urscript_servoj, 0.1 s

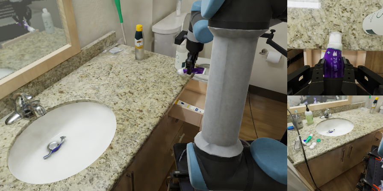R joints -277 -74 107 -126 -89 -66, 573 72 76, 5 1 -100, 86 -51 4, 31. Camera -321 338 631, 78 -4 -62, -5 -100 0
servoj([-4.8279, -1.2894, 1.8590, -2.1906, -1.5541, -1.1526])
rq_move(163)

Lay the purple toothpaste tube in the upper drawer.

servoj([-4.9629, -1.2948, 1.8524, -2.1358, -1.5709, -1.2557])
rq_move(254)
